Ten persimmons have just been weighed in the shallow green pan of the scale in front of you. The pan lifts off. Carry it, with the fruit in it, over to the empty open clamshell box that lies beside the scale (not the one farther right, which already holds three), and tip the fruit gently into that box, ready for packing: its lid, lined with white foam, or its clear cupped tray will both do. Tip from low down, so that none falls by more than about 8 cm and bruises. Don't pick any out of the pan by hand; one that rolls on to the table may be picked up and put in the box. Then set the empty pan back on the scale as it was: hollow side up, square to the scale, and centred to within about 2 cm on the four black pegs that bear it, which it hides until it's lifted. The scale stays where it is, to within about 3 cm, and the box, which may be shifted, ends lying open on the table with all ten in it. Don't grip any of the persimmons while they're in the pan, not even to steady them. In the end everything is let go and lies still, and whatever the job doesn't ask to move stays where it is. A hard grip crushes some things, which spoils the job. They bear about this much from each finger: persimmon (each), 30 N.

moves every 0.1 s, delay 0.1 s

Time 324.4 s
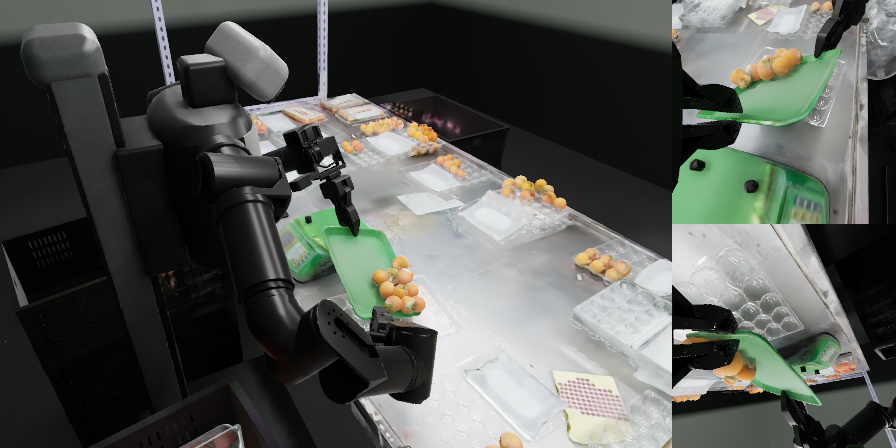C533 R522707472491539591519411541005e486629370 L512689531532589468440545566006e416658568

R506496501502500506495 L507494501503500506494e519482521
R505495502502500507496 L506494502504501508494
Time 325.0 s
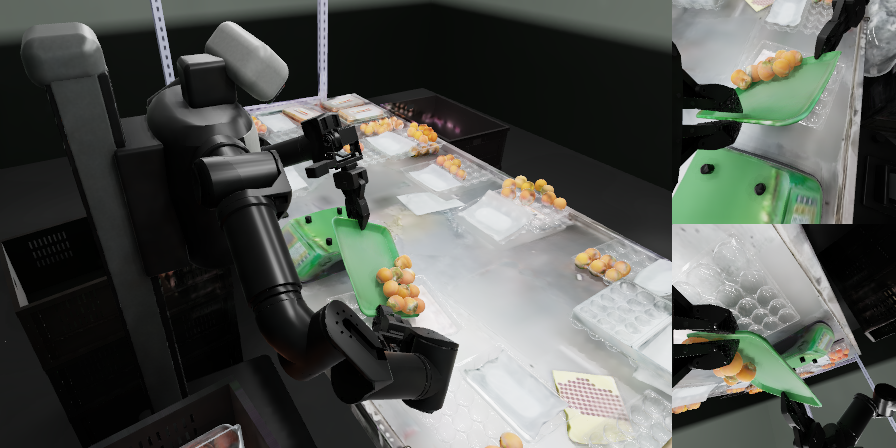C533 R524705472485535593531413538005e490633375 L517684531520594471434535567007e428650575

R501500503503502502496 L502498504504501503494
R499501503505502500496 L500498502506502501494e508486512
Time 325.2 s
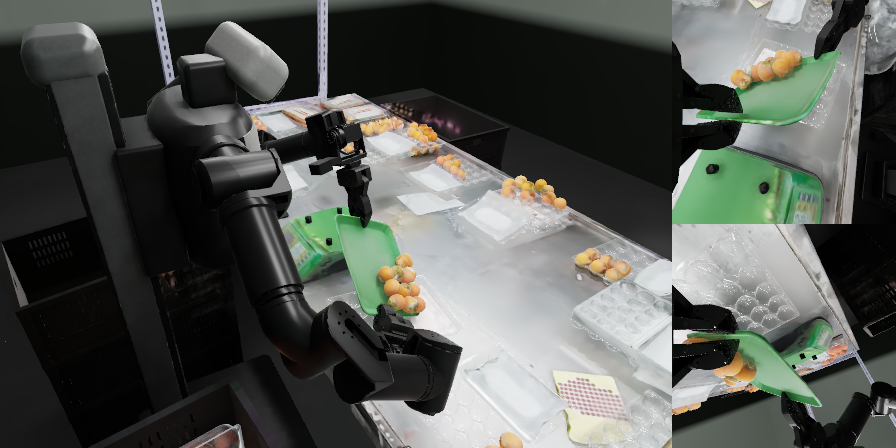C533 R524705473485532593533413536005e490635376 L517682531518595473434532568007e431647577

R499502503506502500496 L499496501507502500494e507482515
R498501504506503500496 L498495502507503500494
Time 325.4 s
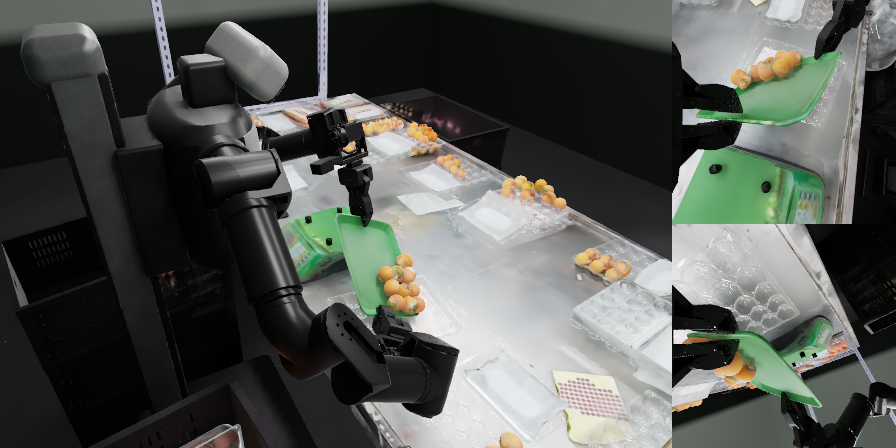C533 R523706473486529595533411532005e489636377 L517681531518595476435530570007e432645578

R498501503506503499496 L499496502507503500494
R498501503505502499496 L499497502506502500494e507485510
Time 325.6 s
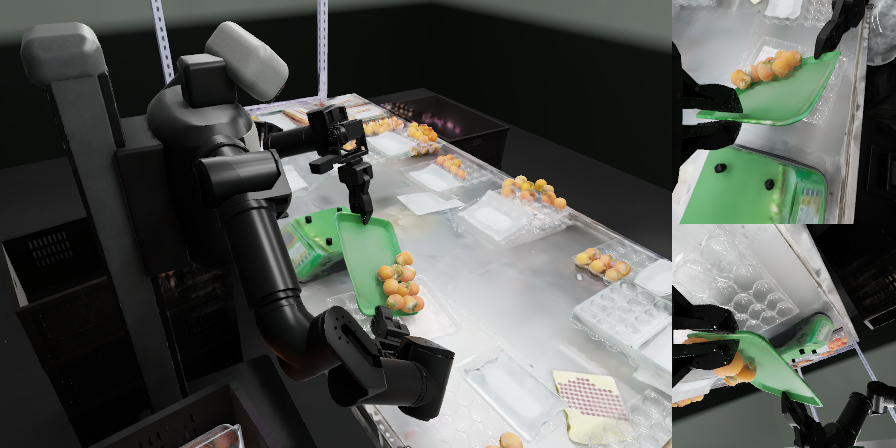C533 R522707474488525596533410528005e488638378 L517679530518596480437527573007e434642580

R500500503504502500496 L499497503505501501494e507481513
R501497504503501503496 L501495505505501503494
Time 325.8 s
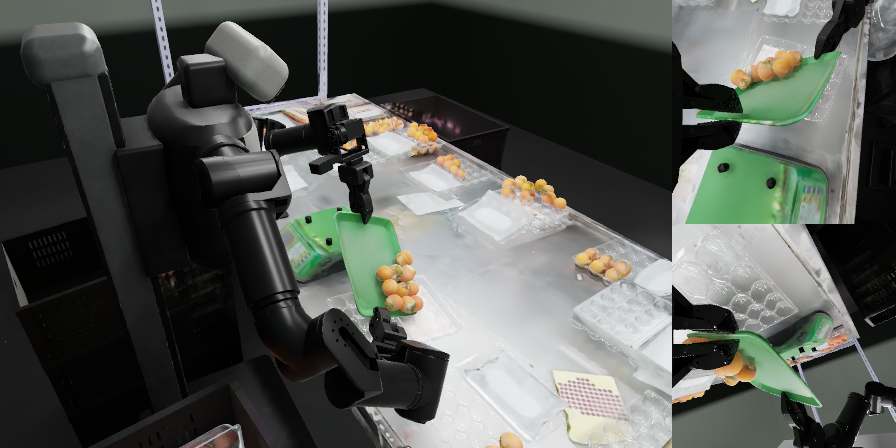C533 R522707474489523597533409525005e488639378 L517678530518597482437525574007e435640582

R502496503502500504496 L504496504504500505494
R505494503502500505496 L508495504503499506494e520480503
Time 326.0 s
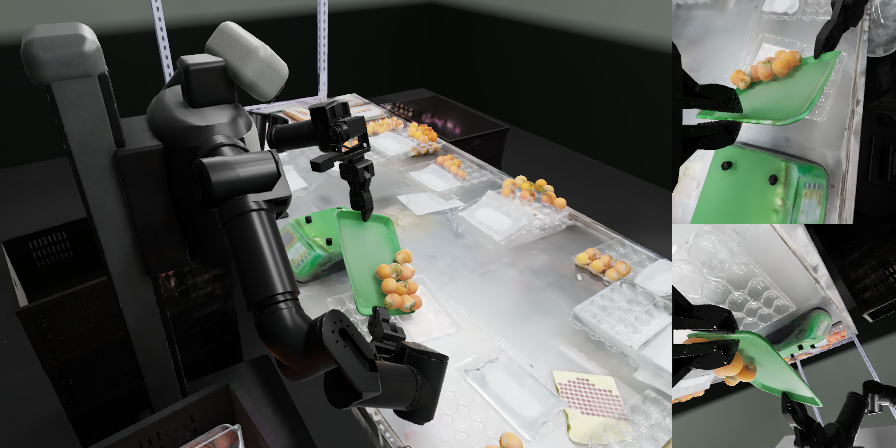C533 R522707475488521597536410524005e488640380 L518677530514598484437522574007e438636582

R506493503503500507496 L509493504503499507494e523474504
R506494503502500504496 L507495505503500504494
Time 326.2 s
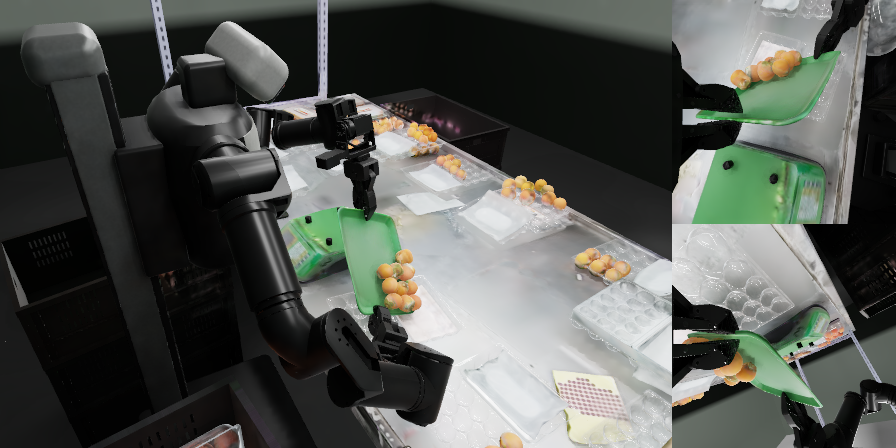C533 R522706475487519597541412523005e490641381 L520675530510598484435518574007e442633582

R506495502502500504496 L507497504503500505494
R504494501502500507496 L508496503503499508494e521478497
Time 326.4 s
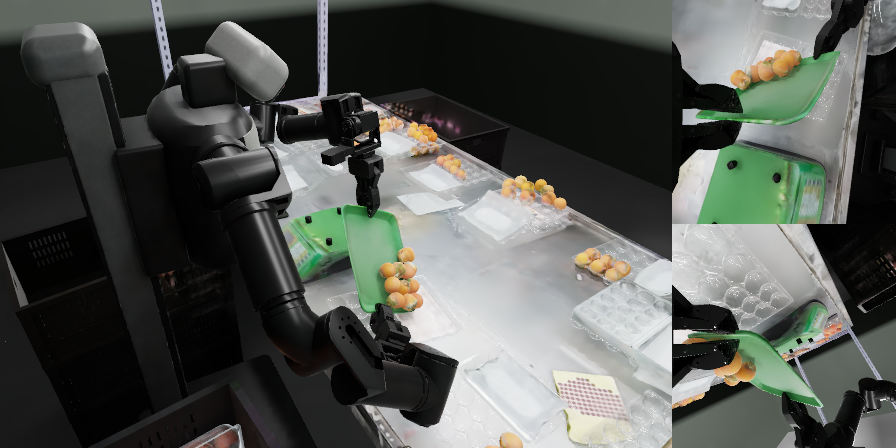C533 R523705475486518597543413522005e491642383 L521674530507599485435515574007e446629582

R506494502502500505496 L509496504503499506494e518474501
R506494504502500505496 L509495506504500505494
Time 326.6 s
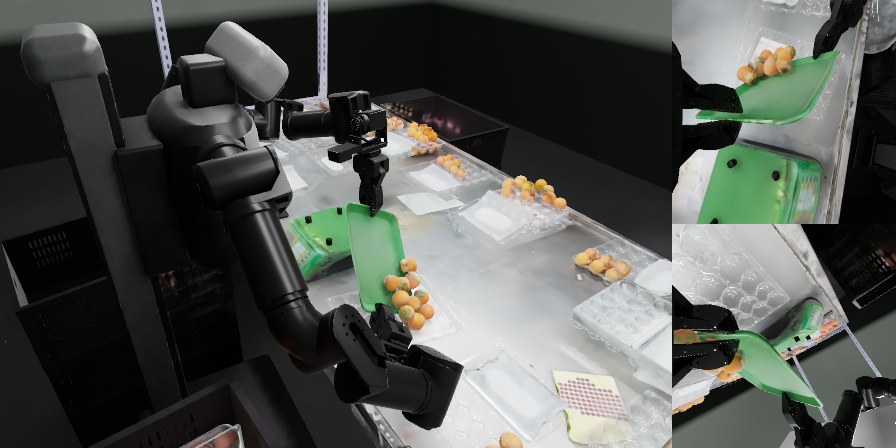C533 R524704476485516598547414521005e493642386 L523672530502599486434512574007e450625581

R504494504502500506496e513498510 L508495506504500507494
R503496503502500504496e511496505 L506497505503500505494
